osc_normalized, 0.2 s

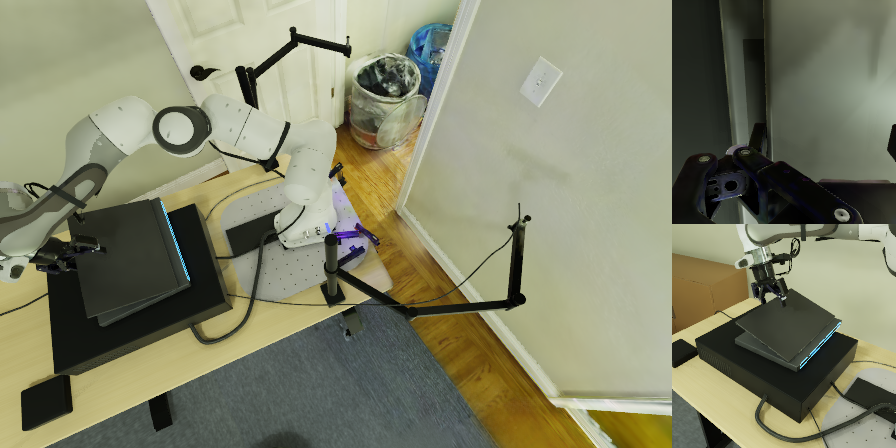R 663 -52 91, -32 -1 -95, -94 -5 32, 84. Camera 169 540 1018, -18 -40 -90, -91 41 0

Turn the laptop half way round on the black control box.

[-0.126, -0.008, 0.219, -0.004, 0.043, 0.002, -1.00]
